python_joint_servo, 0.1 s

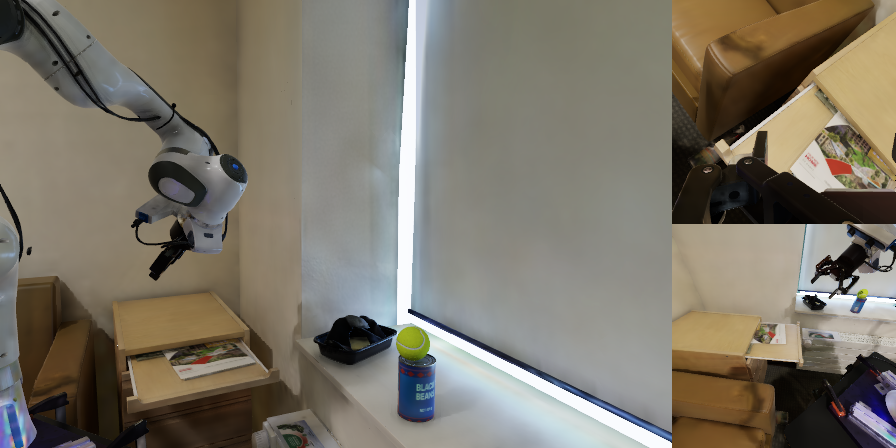R joints -18 -12 -3 -149 51 114 18, 408 22 295, 13 72 -68, 92 16 35, 90. Camera -381 -818 529, 89 44 -12, 44 -90 1
arm.servo_j([-0.308, -0.213, -0.060, -2.592, 0.895, 1.989, 0.314])
arm.gripper.move(0.090)

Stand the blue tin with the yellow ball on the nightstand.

arm.servo_j([-0.402, 0.019, -0.174, -2.483, 1.209, 1.918, 0.320])
